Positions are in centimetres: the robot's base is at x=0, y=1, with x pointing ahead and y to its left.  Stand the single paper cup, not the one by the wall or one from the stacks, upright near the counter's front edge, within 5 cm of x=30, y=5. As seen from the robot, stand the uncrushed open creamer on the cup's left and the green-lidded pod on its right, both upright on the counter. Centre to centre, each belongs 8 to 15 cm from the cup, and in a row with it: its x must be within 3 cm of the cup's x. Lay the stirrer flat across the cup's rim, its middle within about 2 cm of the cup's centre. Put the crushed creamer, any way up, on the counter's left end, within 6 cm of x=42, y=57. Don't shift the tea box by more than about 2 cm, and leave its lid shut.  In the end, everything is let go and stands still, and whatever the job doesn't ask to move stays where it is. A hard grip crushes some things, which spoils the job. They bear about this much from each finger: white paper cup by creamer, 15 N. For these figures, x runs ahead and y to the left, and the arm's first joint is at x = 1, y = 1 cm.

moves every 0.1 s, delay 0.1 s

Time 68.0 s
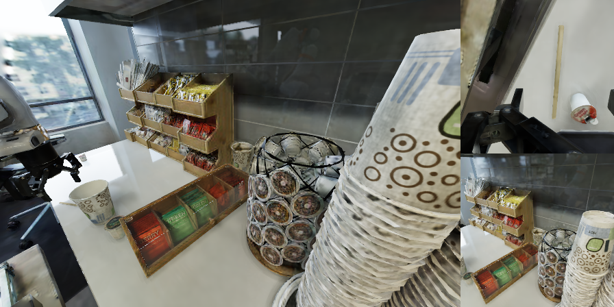C528 R363593359505600502519498598088e359466257

R496508499499501506500
R498507498498501504500
R499507498498501502500
R500506498498501502500
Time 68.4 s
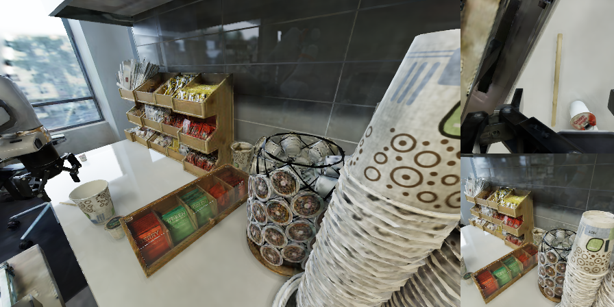C528 R362594359501600503519497598088e360466257

R500507498497501501500
R500506499
R500505500
R500503501
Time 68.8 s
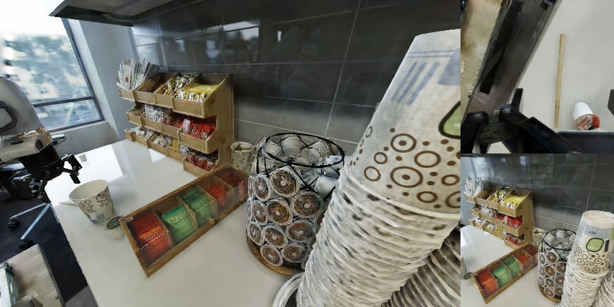C528 R362595358500600501520499598088e361465258

R500500502
R500498503
R500497503
R500498502
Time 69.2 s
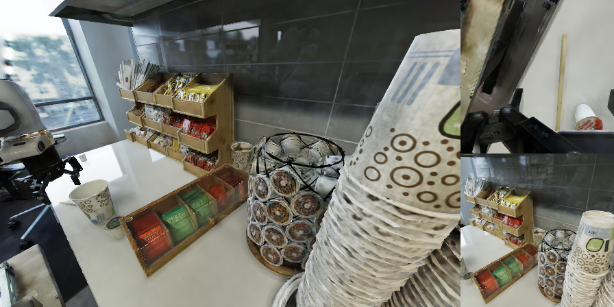C528 R362596359500600500520500598088e361465260

hold
hold
hold
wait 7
R501502499500500500460
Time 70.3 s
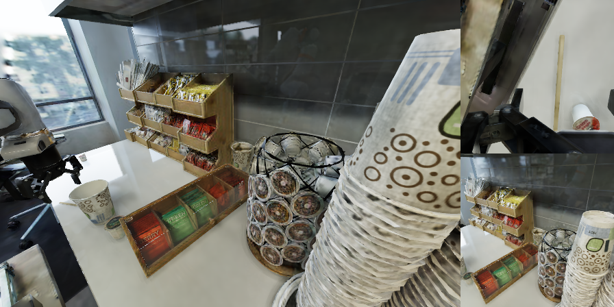C528 R362596359499600500520500598088e361465260

R501505499500500500460
R501507500500500500460
R502509500501500500460
R502511501501500500464
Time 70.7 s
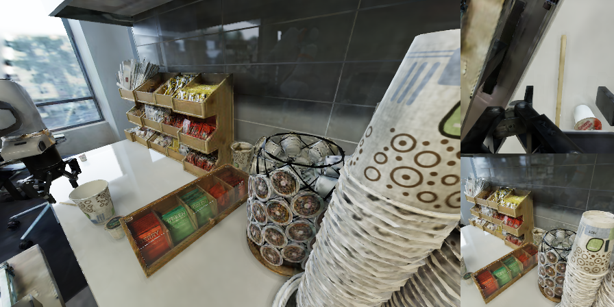C528 R362597358499600499520501598059e361465261

R502510502502500500473
R503511502502500500482
R503512502502500500491
R504511502
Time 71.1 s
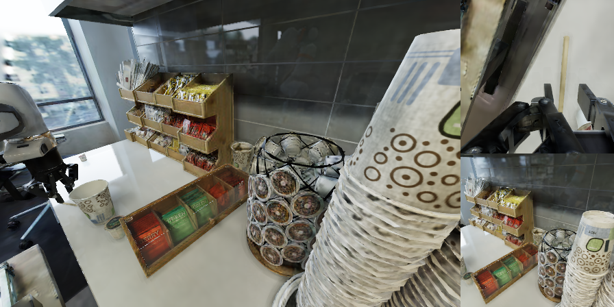C528 R362599358499600498520502598032e361465263

R504512502
R505513502
R505512502
R505512501
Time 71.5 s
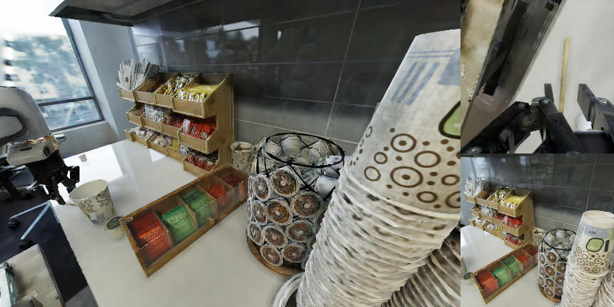C528 R362601359499600498520502598032e362464266

R506512501
R506511501
R507512501
R507512501
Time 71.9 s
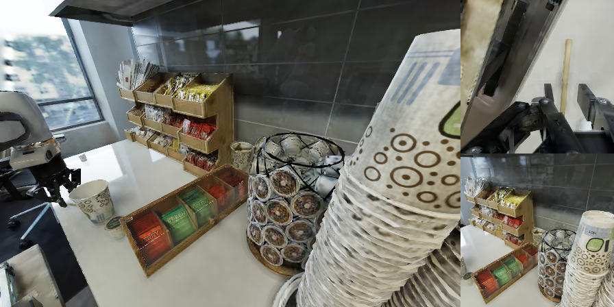C528 R362603359499600498520502598032e362464269

R507512501
R506511501
R506510501
R506510501503500499500
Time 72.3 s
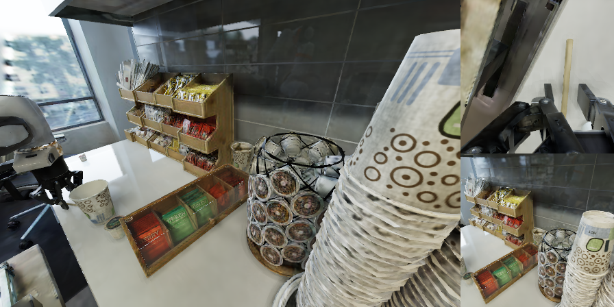C528 R362606359498600498520502598032e362464271

R506510501503500499500
R505512500
R500500500500500500500
R500500500
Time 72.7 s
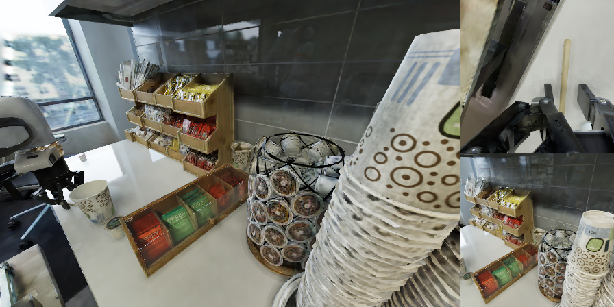C528 R362606359499600499520501598032e362464271

hold
hold
R500500500500500500468
R500500500500500500468
R500500500500500500470
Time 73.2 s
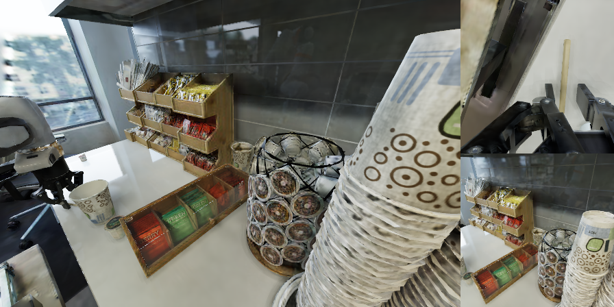C528 R362606360499600499520501598021e362464271

R501501499500500500479
R501501499500500500488
hold
hold
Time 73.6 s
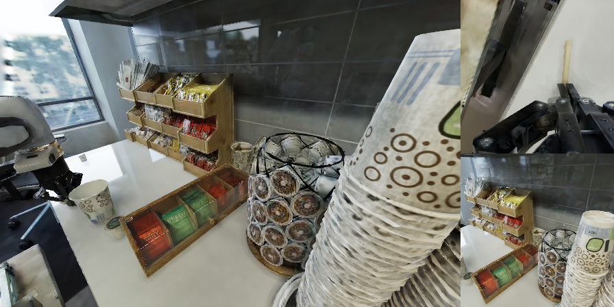C528 R362606359499600499520501598005e362464271

hold
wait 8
R500486500
R500472500
R500458500
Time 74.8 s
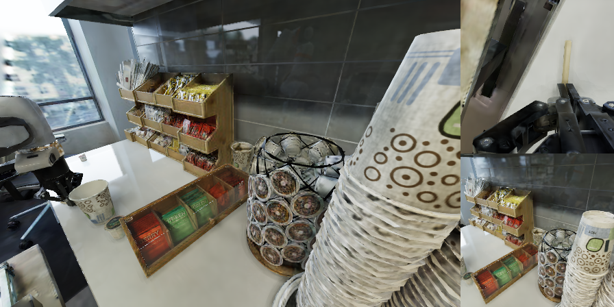C528 R362605359498600498520502598005e362464269

R500446502
R501441502
R501440501
R502441500
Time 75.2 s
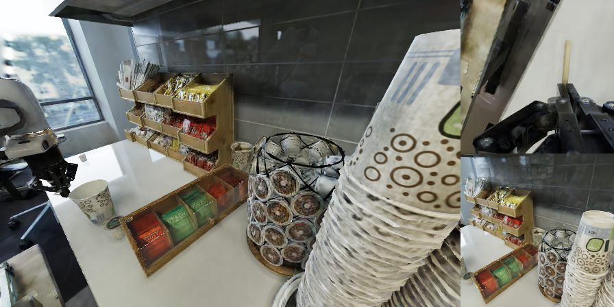C528 R362592359499600497519503598005e360465260

R503442499
R510445497
R516447494
R528458490
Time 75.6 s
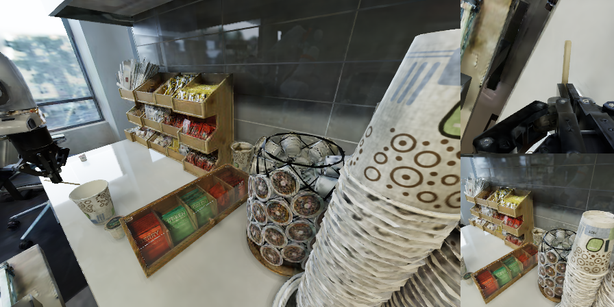C528 R363578359499600498519502598005e359468249

R536467486
R544478483
R547486481
R548491480
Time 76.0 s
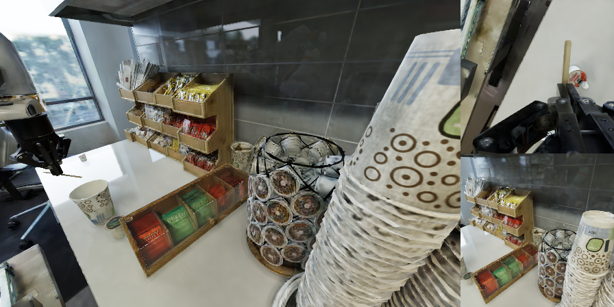C528 R371572356497600498520502598005e358470243

R548494478
R546495478
R542495479
R534495482
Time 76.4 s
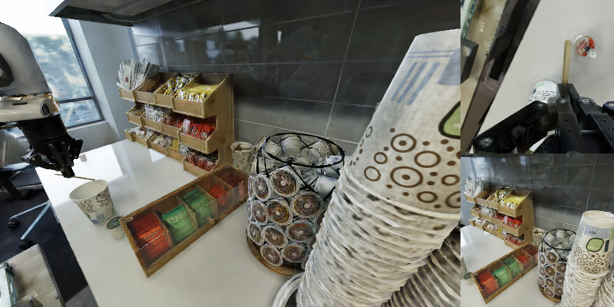C528 R386571351497600498520502598005e356471241

R527500485
R520504488
R517506490
R515507493
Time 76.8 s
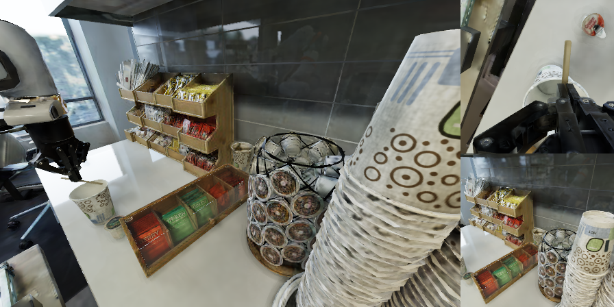C528 R391573347496600498520503598005e355472240

R515506495502500497496
R514505497502500497496
R512506499502501497496
R510506500502501497496
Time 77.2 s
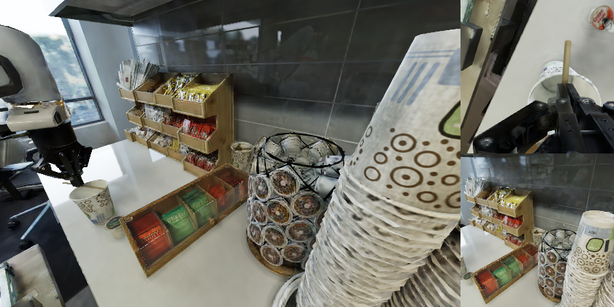C528 R393575346496600497520503598005e355472240

R509507501502500497496
R509505502502500498496
R509503502
R509500502
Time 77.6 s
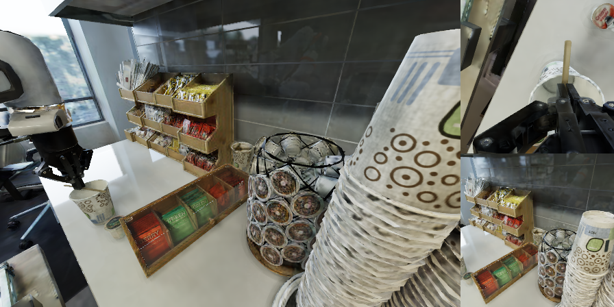C528 R393577345496600498520503598005e355472240

R508499502
R508499503501500497496
R508499503501500497496
R507499502
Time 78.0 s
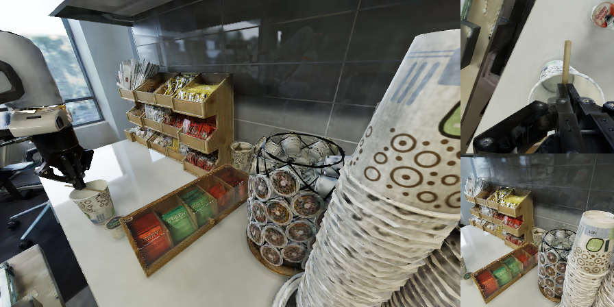C528 R394577345497600498519502598005e355472240

R504500501
R502500501
hold
hold
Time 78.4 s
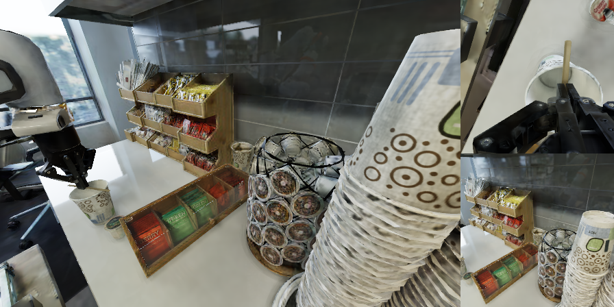C528 R396577346499600499519501598005e355472240

hold
hold
R498499501500501500540
R498498501500500500540
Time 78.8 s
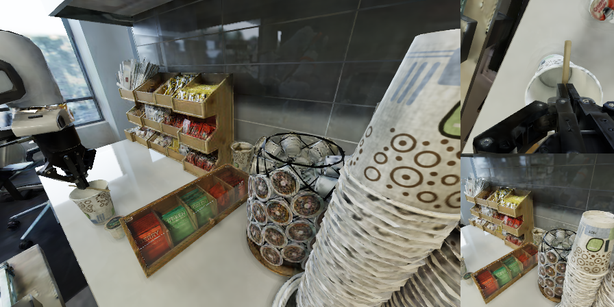C528 R396577346499600499520501598006e356472240

R499484501500500500540
R499470500500500500540
R499457500500500500537
R498448498500500500529
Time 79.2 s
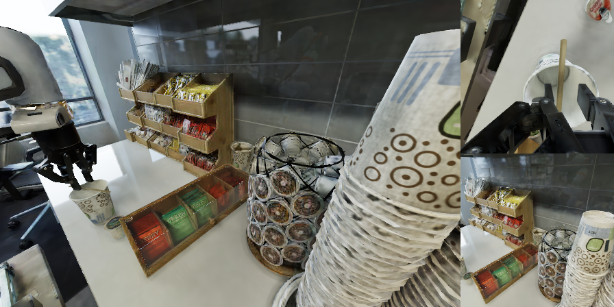C528 R396573347499600499520501598040e355472239

R497444497500500501520
R496444496499500501511
R495459495
R494474496
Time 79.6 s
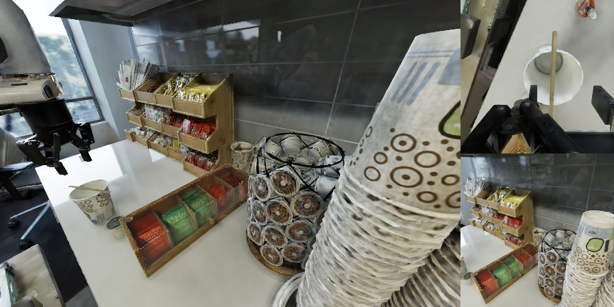C528 R397559347500600500521500598061e354474236

R493487496
R493493495
R493494495
R493494496
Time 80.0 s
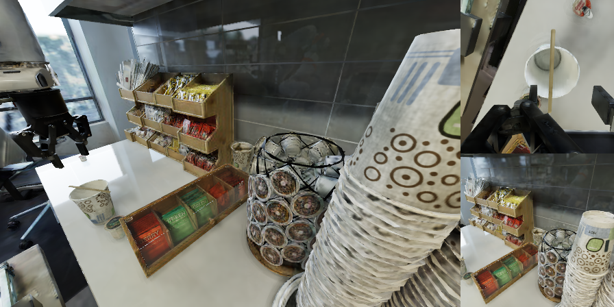C528 R397557346500600500521500598061e354474236

R494494497
R496495499
R498497499
hold
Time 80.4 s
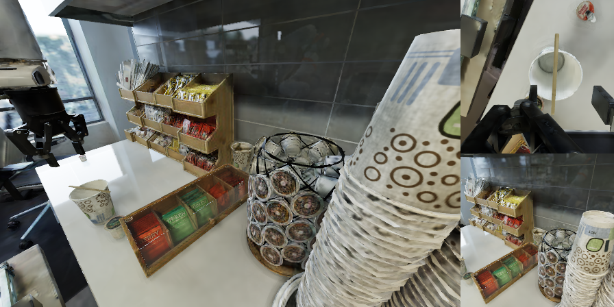C528 R395555346499600498521502598061e354474235

hold
hold
hold
hold
hold
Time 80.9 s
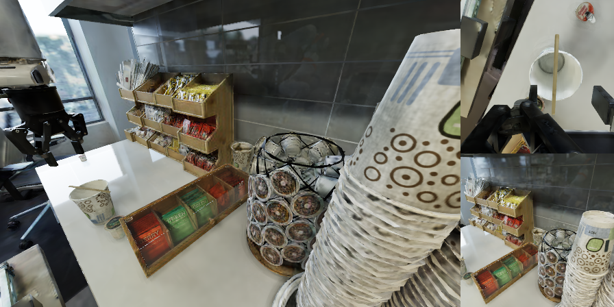C528 R395555346498600499521502598061e353474235

hold
hold
hold
hold
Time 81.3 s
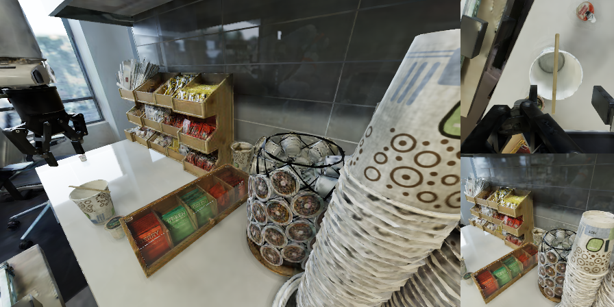C528 R396555346498600499521502598061e353474235

hold
hold
hold
hold
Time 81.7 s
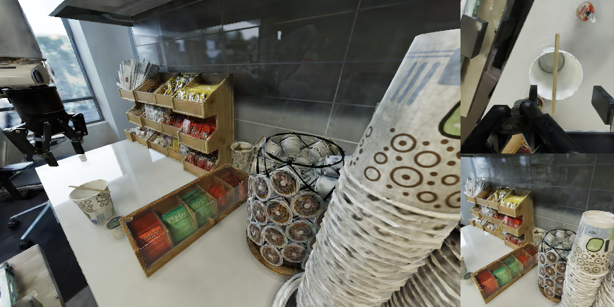C528 R396555346498600499520502598061e353474235

hold
hold
hold
hold
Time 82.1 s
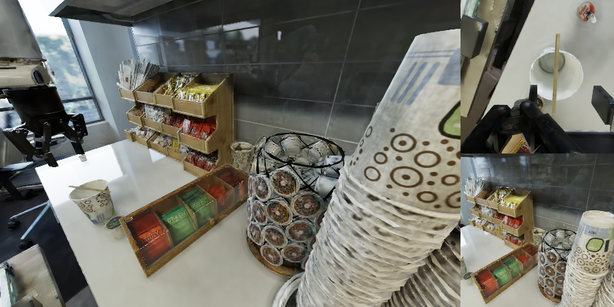C528 R395555346498600498520502598061e353474235

done
